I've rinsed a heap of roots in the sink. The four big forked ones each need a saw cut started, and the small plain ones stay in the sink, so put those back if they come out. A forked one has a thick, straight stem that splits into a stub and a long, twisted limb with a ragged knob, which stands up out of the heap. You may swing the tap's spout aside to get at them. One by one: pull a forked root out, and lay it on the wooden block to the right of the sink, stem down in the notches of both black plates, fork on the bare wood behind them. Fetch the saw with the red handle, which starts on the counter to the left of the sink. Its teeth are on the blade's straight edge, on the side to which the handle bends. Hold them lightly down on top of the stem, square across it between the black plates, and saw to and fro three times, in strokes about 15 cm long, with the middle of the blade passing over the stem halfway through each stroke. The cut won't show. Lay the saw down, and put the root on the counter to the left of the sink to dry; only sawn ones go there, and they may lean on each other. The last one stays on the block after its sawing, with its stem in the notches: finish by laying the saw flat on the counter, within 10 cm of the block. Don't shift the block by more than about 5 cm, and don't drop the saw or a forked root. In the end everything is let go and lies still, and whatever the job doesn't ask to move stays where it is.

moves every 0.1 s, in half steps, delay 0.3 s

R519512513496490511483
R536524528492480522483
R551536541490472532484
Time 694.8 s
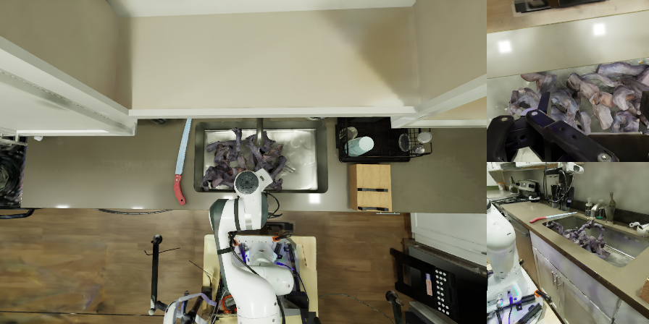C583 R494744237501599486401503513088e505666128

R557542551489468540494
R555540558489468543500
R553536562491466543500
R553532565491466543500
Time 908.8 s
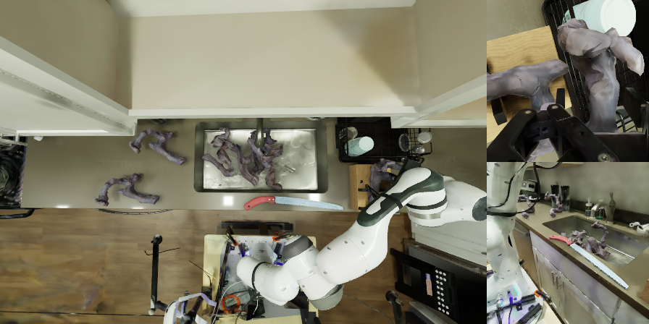C583 R643732266496592538525464590066e543682180

R498492501
hold
hold
hold
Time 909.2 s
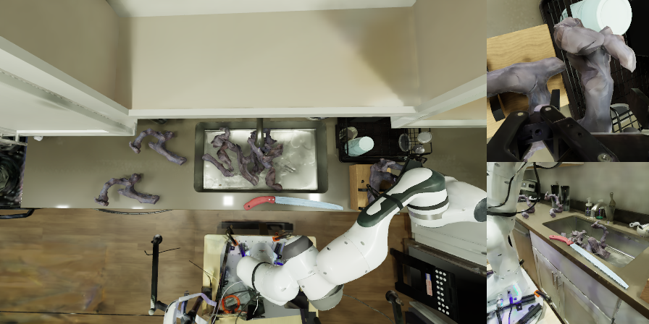C583 R644730267497592539525463589071e543681180

hold
R501456479500500500490
R501412460500502500490
R492412452500500500492
R483432454
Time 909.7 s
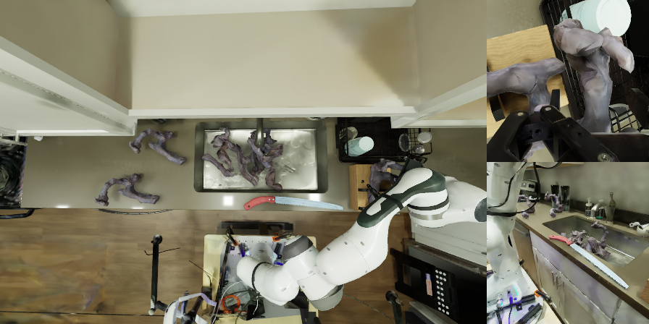C583 R643729267497592539525463590070e543681179

R478464464497500503500
R477490472
R481504477494500502500
R484508477494500499500
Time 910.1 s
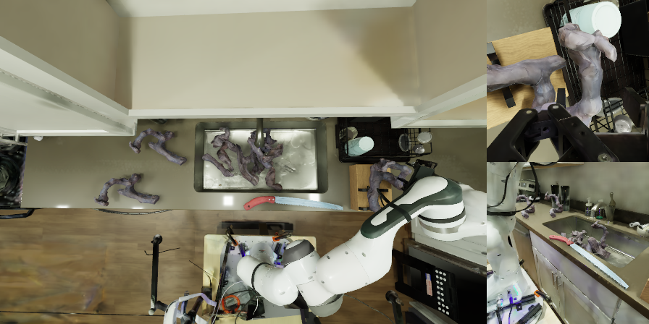C583 R642717261496591540525462589061e542680176

R481508477
R478506476
R475504476494500499500
R481506480
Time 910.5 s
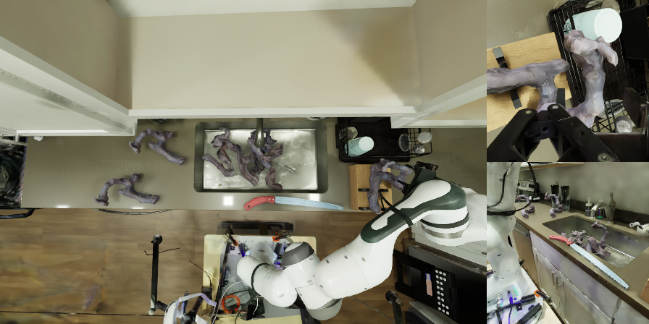C583 R640715259495592540525463589061e541678175

R485508484
R489510486
R490512488
R491512489
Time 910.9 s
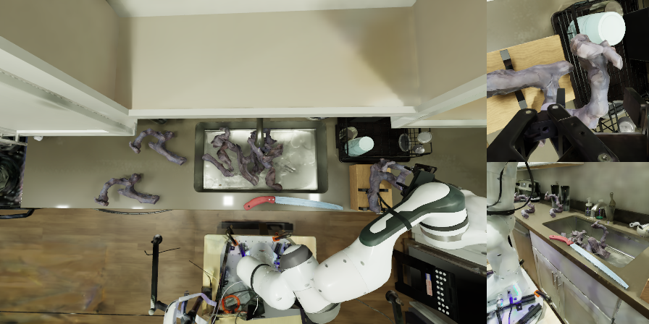C583 R639714257495592539525463590061e540677173

R492508494
R496504495
hold
R506500501
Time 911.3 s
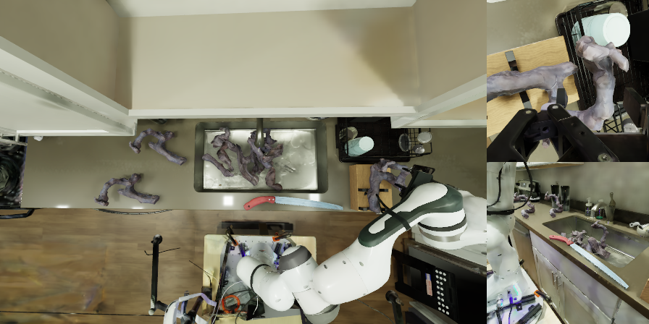C583 R637715256494593537525465590061e539676173

R505500503
R505500503
R503500503
hold
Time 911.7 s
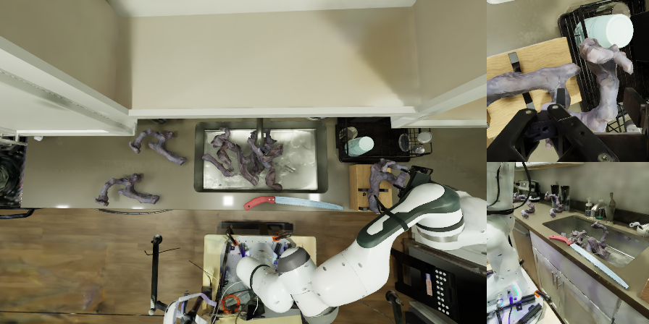C583 R637716255495593537525465590061e538675172

R497502503501498502500e502500499
R481504505505498506500e496496493
R453506512509494514500e489488480
R417506519514490520500e477478465
R378504528519486526500e463468448
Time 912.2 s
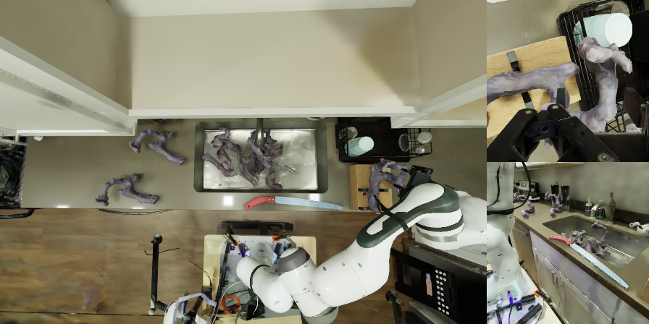C583 R637716255495593537525465590061e537675171

R339500531522484534500e448462434
R302498530523480535500e431456422
R269498524521478535500e414456413
R238506515517476533500e396458407
